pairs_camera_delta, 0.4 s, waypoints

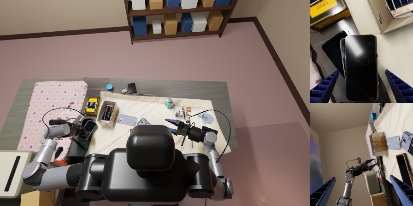R 74 136 1056, -88 -37 31, 5 57 82, 103. L -518 194 1201, 20 7 98, 87 44 -21, 90. Camera 1243, 0 -43 -90

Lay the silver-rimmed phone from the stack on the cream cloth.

R: position x=+1 y=+0 z=+0 rotation rx=-0.1 ry=+0.1 rz=+0.1 grip=+1 | L: position x=+0 y=+11 z=+23 rotation rx=+0.1 ry=+0.0 rz=-0.1 grip=-1
